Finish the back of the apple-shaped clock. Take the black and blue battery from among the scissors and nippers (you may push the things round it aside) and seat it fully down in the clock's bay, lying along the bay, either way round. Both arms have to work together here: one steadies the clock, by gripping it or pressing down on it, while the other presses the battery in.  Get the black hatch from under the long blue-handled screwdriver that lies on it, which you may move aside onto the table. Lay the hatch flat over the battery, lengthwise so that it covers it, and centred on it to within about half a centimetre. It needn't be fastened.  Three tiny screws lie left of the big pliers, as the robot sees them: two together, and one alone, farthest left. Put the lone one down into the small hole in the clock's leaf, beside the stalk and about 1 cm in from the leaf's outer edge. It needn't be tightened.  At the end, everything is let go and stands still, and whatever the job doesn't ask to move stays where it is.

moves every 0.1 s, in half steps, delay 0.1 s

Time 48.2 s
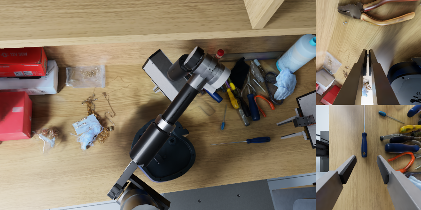C568 R618682302459591496489500599037e724656286 L520685335481596521569528433003e496661255

L529496473530484511500
L529494473531484508500
L529494473531486505500e522516429
L526494472532486504500e522514418
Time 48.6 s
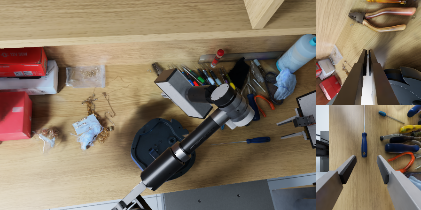C568 R618682302459591496489500599037e724656286 L525683331469587539574548452003e499665244

L527496467533488498500
L525494468533488496500
L522496471532490494500e508500404
L520496470532492491500e509496390
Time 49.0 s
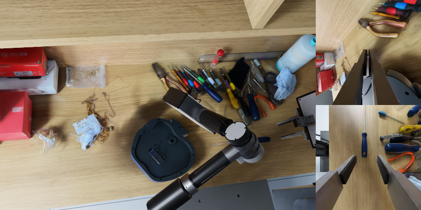C568 R618682302459591496489500599037e724656286 L531681326465574558578557474003e500666227

L517498465531492487500
L516496466532494486500
L513496468531498484500
L511496470529498481500e452478431
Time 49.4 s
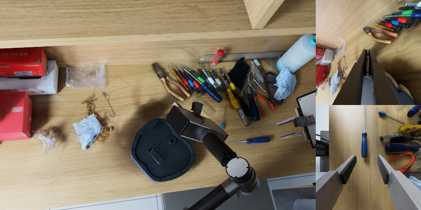C568 R618682302459591496489500599037e724656286 L534679320469560573585552494003e496664209

L510496471527500480500
L507498471527502480500
L504494473529504478500e460464421
L504496473526504475500e470460418
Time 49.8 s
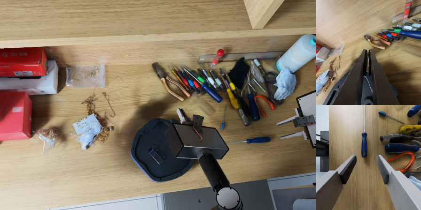C568 R618682302459591496489500599037e724656286 L537676315478545586593537504003e484659197

L498500467522504476500
L500498472522506476500
L501496476523508475500e449466470
L501498476522508476500e457468474
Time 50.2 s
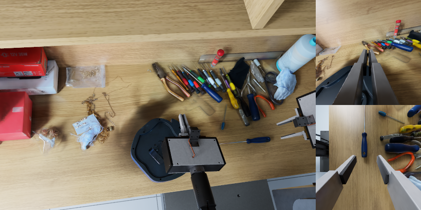C568 R618682302459591496489500599036e724656286 L538674310489531595599516506003e474652186

L498502479517506480500
L500502484516506484500
L499508490511504491500
L500516494e504496489
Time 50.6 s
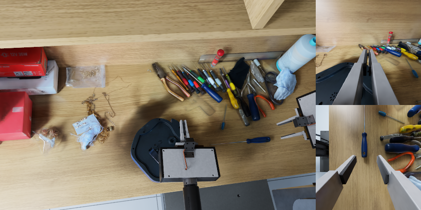C568 R618682302459591496489500599036e724656286 L538675306498519598600501502003e466647184

L502512499e514496480
L497506500502498499500
hold
hold
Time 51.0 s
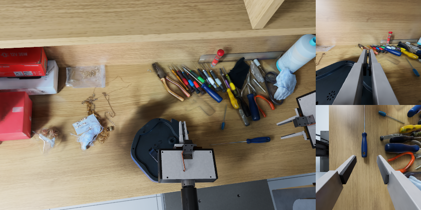C568 R618682302459591496489500599036e724656286 L538677305498517598600500502003e466647183

hold
hold
L500510500
L498520501
L500526503
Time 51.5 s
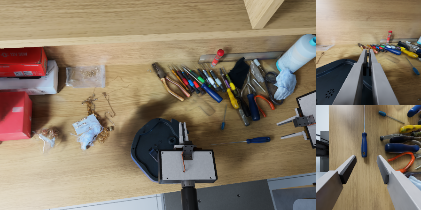C568 R618682302459591496489500599036e724656286 L538678305498518598600500502003e466647183

L501528504
L500522503
L500516503
L501508502e508498491
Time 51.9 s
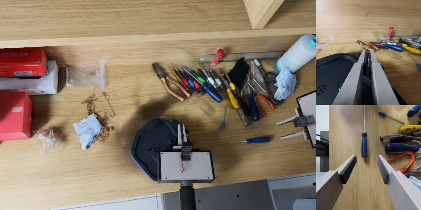C568 R618682302459591496489500599036e724656286 L538684306499518598600500501003e467648184

L500504500e507496486
hold
hold
hold
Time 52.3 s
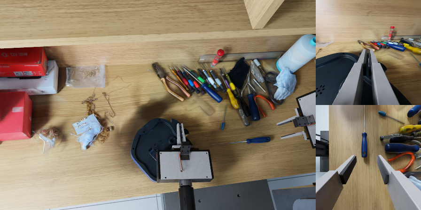C568 R618682302459591496489500599036e724656286 L537684306498517599600501502003e468648183

hold
L502504496500502500500
L502510493500504503500
L502506496
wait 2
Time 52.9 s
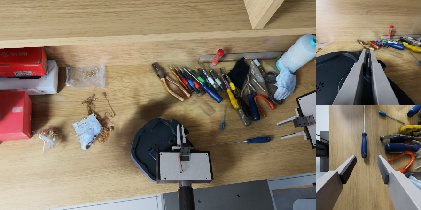C568 R618682302459591496489500599036e724656286 L538685306499517599600501501003e468648184

hold
L500502500
L502504499
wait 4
L500502500500500500514
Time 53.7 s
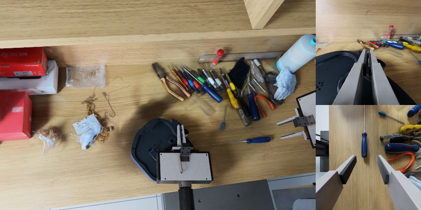C568 R618682302459591496489500599036e724656286 L538686305499517599600501501003e468648184

L500500500500500500508
hold
hold
hold
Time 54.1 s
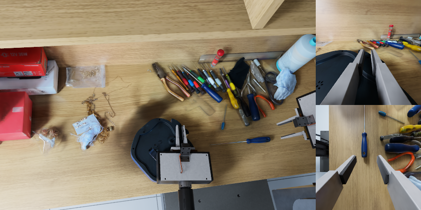C568 R618682302459591496489500599036e724656286 L538686305499517599600501501011e468648183

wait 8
L500486503
L500472506
L499460533493498498518
L499454558490498498518
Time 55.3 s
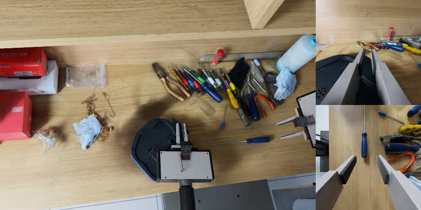C568 R618682302459591496489500599036e724656286 L538682307499519598600502501018e468648183

L499452561492498496520
L498456557492498496515
L498470538496498498509
L499480524499498498506
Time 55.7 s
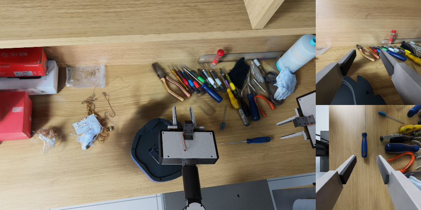C568 R618682302459591496489500599036e724656286 L538674318498526597600500502046e473651184

L500492513
L501494507
L500496503
hold
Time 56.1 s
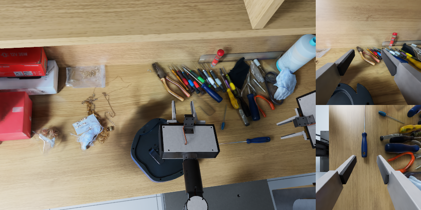C568 R618682302459591496489500599036e724656286 L538672320498526596600500502049e475652185

hold
hold
hold
hold
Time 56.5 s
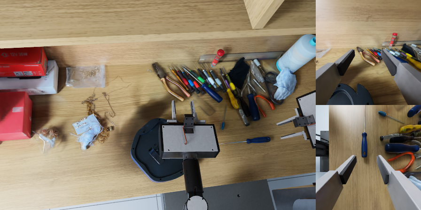C568 R618682302459591496489500599036e724656286 L538672321498526596600500502049e475652185

hold
hold
hold
hold
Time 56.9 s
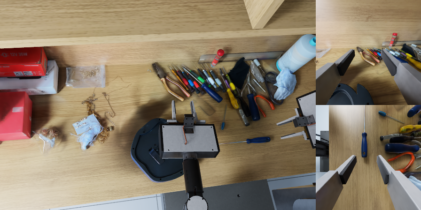C568 R618682302459591496489500599036e724656286 L538672321498526596600500502049e475652185

hold
hold
hold
hold
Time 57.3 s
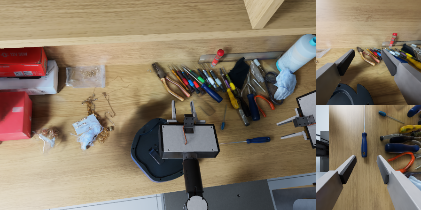C568 R618682302459591496489500599036e724656286 L538672321498526596600500502049e475652185

done
